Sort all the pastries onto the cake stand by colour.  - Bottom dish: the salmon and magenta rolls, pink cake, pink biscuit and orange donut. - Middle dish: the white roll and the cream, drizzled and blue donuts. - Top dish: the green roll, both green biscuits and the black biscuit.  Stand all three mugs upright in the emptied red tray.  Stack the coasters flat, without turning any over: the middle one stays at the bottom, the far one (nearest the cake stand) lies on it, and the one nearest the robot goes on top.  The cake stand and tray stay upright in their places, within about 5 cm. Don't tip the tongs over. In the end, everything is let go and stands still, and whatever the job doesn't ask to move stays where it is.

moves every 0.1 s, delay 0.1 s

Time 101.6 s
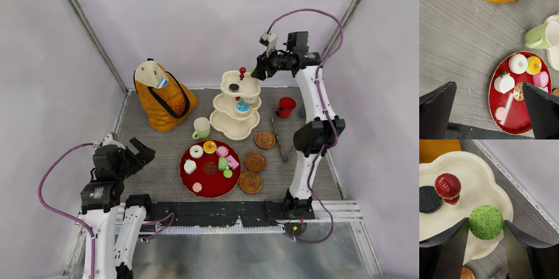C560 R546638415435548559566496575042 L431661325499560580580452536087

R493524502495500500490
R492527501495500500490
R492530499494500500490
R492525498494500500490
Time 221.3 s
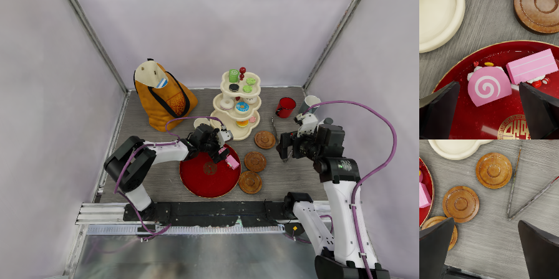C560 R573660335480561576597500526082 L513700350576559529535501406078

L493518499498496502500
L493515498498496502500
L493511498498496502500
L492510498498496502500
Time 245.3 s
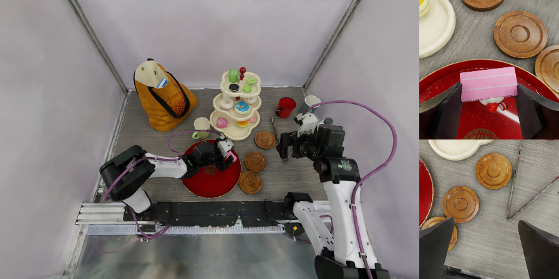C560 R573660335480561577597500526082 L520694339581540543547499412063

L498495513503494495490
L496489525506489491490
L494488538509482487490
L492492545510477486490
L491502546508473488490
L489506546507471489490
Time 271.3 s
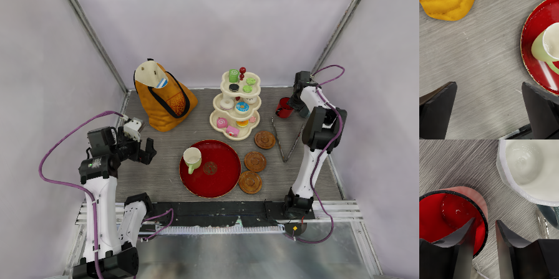C560 R611696410540582540571500430015 L432660335532561572591501459085

R499499500500500500495
R499499499500500500495
R499500499500500500495
R499493498
R498487497
R498476496
R497464494
R496453492
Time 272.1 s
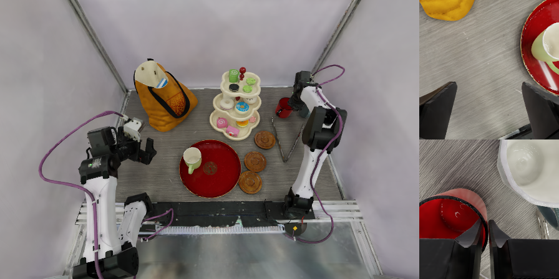C560 R611696409540583539571499430006 L432660335532561572591501459085

R497440496
R499443503506501499495
R500449507508501498495
R500458507509501498495
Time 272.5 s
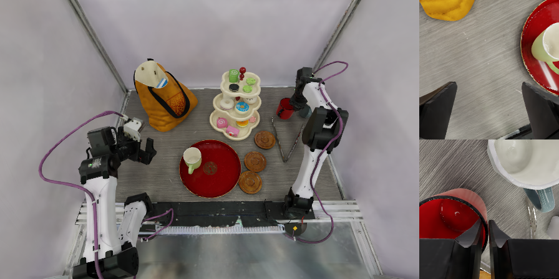C560 R610691406539586534571495430006 L432660335532561572591501459085

R500464506508501498495
R500464508509501498495
R501464509510501498495
R501464510510501498495
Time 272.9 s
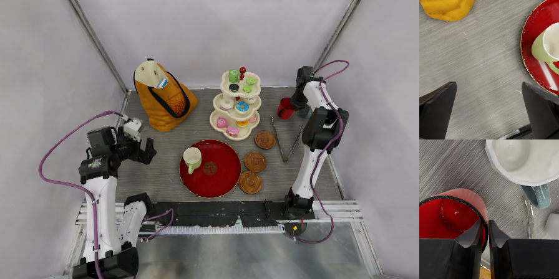C560 R610690405539586533571494430006 L432660335532561572591501459085

R500468509509501498495
R500475508508501499495
R500488504504501499495
R501501501
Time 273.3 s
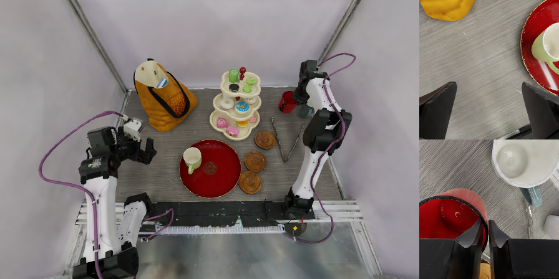C560 R610680407540582540571500430006 L432660335532561572591501459085

R502509501
R502510501
R501510501
R501510501
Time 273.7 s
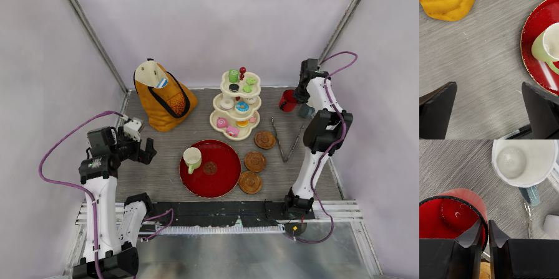C560 R610679407541582541571500429006 L432660335532561572591501459085

R501510501
R501509501
R501509501
R501509501
R501507501
R501503500
hold
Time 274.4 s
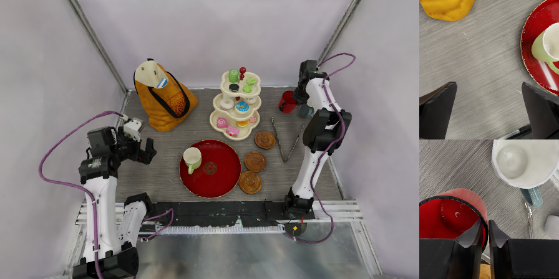C560 R610682408540582540571499429006 L432660335532561572591501459085

hold
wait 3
R492494490499498501495
R484489481499497501495
R476483471498496502495
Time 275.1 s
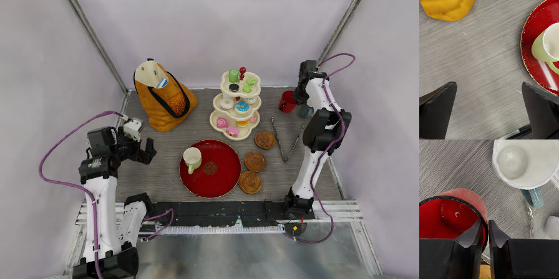C560 R610682407540583539571499429006 L432660335532561572591501459085

R469472465499494502495
R466462465501494502495
R465460463502494503495
R465468460500495503495
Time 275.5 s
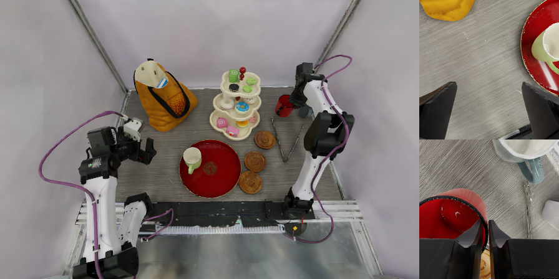C560 R603678400538584539574498433006 L432660335532561572591501459085

R465478457497495504495
R464485455496495504495
R464489455495495504495
R464490454496495503495
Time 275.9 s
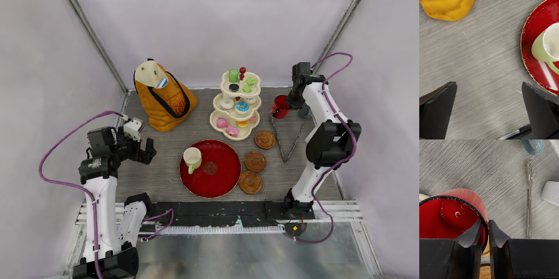C560 R594671390535584542577499437006 L432660335532561572591501459085

R464489455497495503495
R464491455497496503495
R466492455497497502495
R467495456497497501495
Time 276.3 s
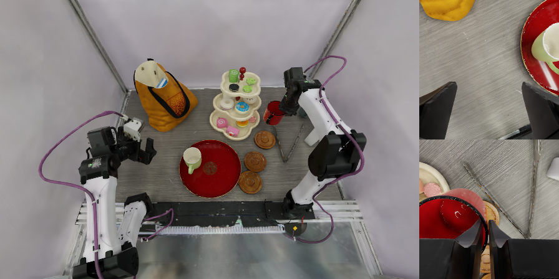C560 R582668380531585543581500441006 L432660335532561572591501459085

R468498455497498500495
R470500455497498500495
R471501455497499500495
R472502455497500499495
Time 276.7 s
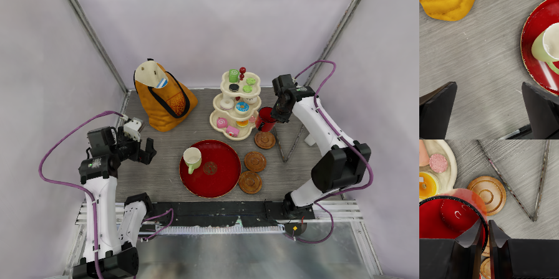C560 R571667370527585545584502446006 L432660335532561572591501459085

R473503456497500499495
R473505456497500498495
R475507456497501498495
R476507456497501497495
